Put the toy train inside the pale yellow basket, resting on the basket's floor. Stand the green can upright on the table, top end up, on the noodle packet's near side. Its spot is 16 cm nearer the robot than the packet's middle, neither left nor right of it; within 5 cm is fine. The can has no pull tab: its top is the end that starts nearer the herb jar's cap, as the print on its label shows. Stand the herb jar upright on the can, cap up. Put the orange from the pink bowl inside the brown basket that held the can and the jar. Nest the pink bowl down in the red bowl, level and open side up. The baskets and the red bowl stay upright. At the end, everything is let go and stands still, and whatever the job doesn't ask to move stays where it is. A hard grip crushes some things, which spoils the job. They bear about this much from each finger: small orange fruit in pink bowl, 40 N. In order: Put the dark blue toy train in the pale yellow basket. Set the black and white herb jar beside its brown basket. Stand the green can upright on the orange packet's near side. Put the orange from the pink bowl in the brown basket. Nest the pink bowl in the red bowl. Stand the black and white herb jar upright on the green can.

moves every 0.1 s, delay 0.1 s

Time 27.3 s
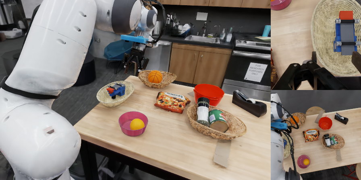C529 R504589445471586457416499554066e483506365

R548493482499495499500
R548493481499495499500
R537494486499496499500
R537495485499495499500
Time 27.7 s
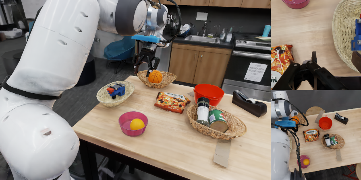C529 R516587439472585456414499551066e486506364

R540496484499495499500
R545496481499494499500
R538497485500496499500
R540498484500496499500
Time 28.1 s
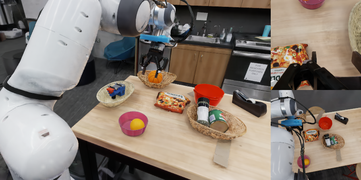C529 R526586433474585454412498548066e489506363

R541499483499495499500
R546499480499494499500
R538500485499495499500
R539501484499496499500
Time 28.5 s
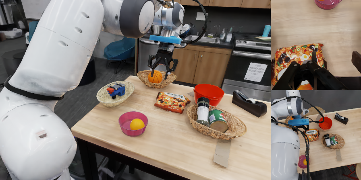C529 R537586428475585453411498545066e491507361

R541501483499495499500
R546501481499495499500
R538501485499496499500
R540502484499496499500
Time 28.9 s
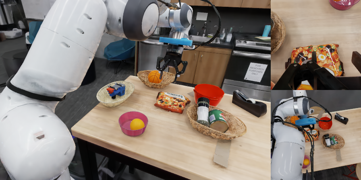C529 R547587422477585452409499542066e494509361

R542502483499495499500
R547503481499495499500
R539502485499496499500
R540503483499496499500
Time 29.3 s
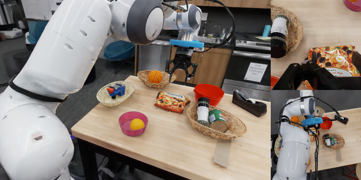C529 R557588416478584451408499538066e497511360

R542503482498495500500
R546503479498494500500
R541502482498495500500
R540503483498495500500
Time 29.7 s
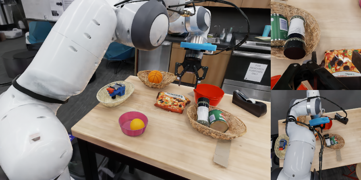C529 R567589410480584449406498534066e501515360

R538502484498495499500
R536502486498495499500
R532501487499496499500
R525500491499497499500
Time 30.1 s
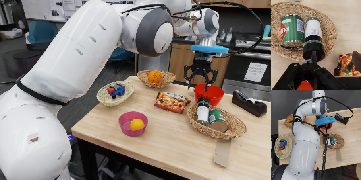C529 R575591405481583447405498531066e504518360

R522500493
R520499494
R520499494499498499500
R519500494
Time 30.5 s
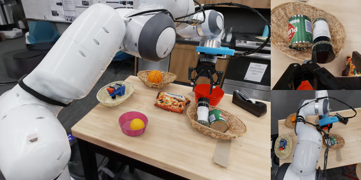C529 R579591403482583447405498530066e506521360

R518500495
R514501499501499498500
R510501503
R507501505502500497500
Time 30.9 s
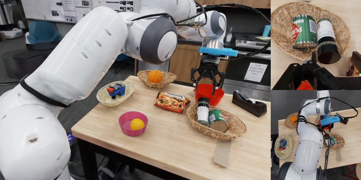C529 R580592403481583447405498530066e507523360

R507501505502500497500
R507501505502500497500
R507501505502500497500
R507501505502500497500
R506500503
R504500502
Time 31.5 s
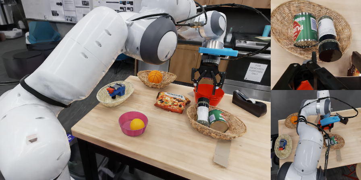C529 R582592404483584448404499529066e507523360

R502499500
hold
R501499499
R501499498
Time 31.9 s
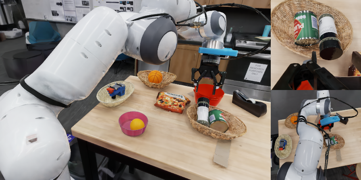C529 R582592404484584448404500530066e507523360

hold
hold
hold
hold
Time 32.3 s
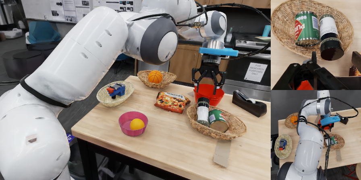C529 R582592404484584448405500530066e507522360

hold
R497508495
R495516490501499500500
R495515489
R492517485
R491515485
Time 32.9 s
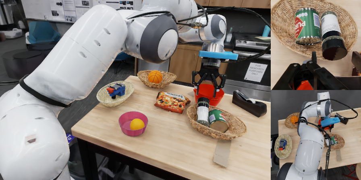C529 R583596403485585449404500529066e507520359

R490514485
R490513486
R490510488
R491509489
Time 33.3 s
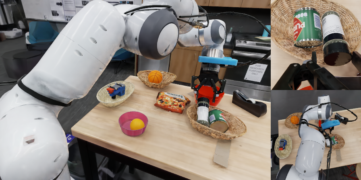C529 R582601400485585449404500529066e506518357

R492508490
R493508490
R493508490
R493507491
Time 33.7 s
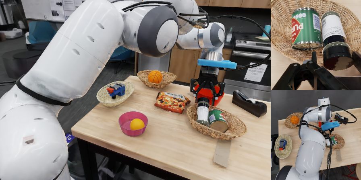C529 R581603398485585449404500529066e506516356

R494505492
R494502494
R495501495500500501460
R496500495500500501460
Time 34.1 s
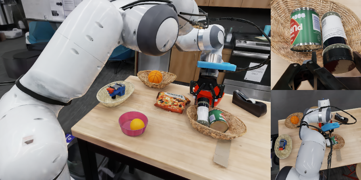C529 R581604397485585449404500528062e505515355

R496500496500500501460
R497500497500500500460
R498500498500501501460
R498501499500501501460
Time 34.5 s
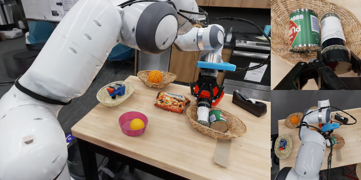C529 R580604396485585449404500528049e505514355

R499501499500501501460
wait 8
R499491500
R498481500
R498466500
